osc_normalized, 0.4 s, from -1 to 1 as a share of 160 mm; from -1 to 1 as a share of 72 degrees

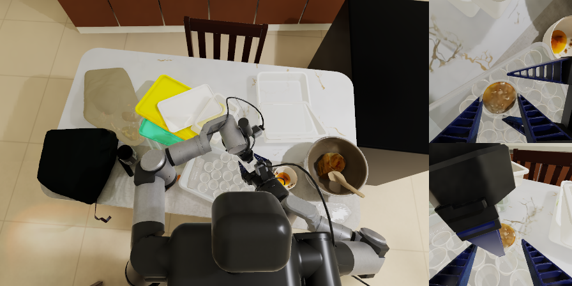R 365 -99 117, 82 47 -31, 50 -87 0, 69. L 378 -90 119, 3 -31 -95, -79 -59 17, 52. Camera 65 44 1204, 32 -1 -95, -2 -100 0

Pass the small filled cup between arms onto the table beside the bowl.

[0.046, 0.023, -0.019, 0.002, 0.001, -0.003, -0.17, 0.000, 0.000, 0.000, 0.000, 0.000, 0.000, 0.01]
